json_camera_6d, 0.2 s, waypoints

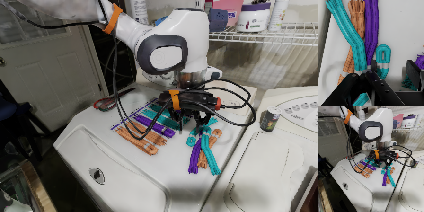R 104 75 533, 11 83 55, -93 -11 35, 51. Camera 446, -8 -82 -57
{"arm": {"position": [0.104, 0.075, 0.533], "rotation": [-0.347, 0.553, -0.758, -0.932, -0.111, 0.345], "gripper": 0.051}}

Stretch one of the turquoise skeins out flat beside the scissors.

{"arm": {"position": [0.082, 0.109, 0.533], "rotation": [-0.337, 0.557, -0.759, -0.934, -0.097, 0.343], "gripper": 0.051}}
